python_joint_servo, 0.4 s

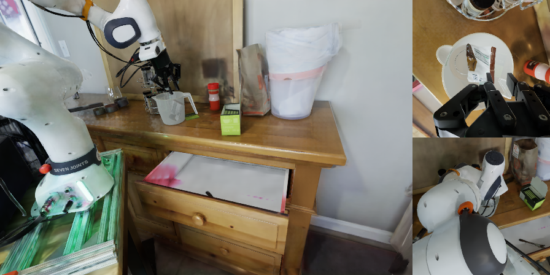R joints -15 -37 58 -156 51 144 75, 357 268 143, 28 19 -94, 91 27 32, 30. Camera 220 -598 344, 26 85 -46, 94 -33 -9
arm.servo_j([-0.270, -0.652, 1.013, -2.730, 0.889, 2.506, 1.310])
arm.gripper.move(0.030)

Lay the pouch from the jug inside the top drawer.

arm.servo_j([-0.270, -0.595, 1.051, -2.753, 0.958, 2.612, 1.251])
